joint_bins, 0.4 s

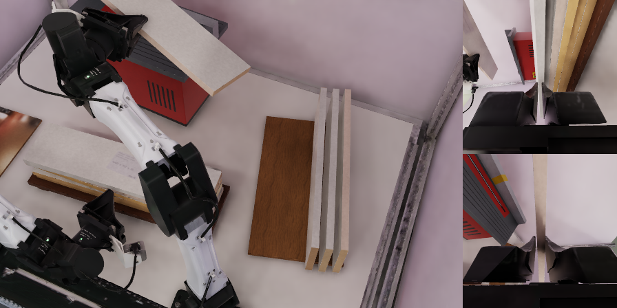R joints 55 103 102 -10 55 -66, 389 -12 396, 100 1 -10, 10 -26 96, 15. L joints -95 106 46 14 -78 45, 141 -18 119, 96 -23 -14, -14 1 -99, 4. Camera -309 -439 1073, 55 18 -82, 31 -95 0

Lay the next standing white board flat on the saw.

132 152 139 155 115 103 0 128 128 128 128 128 128 15
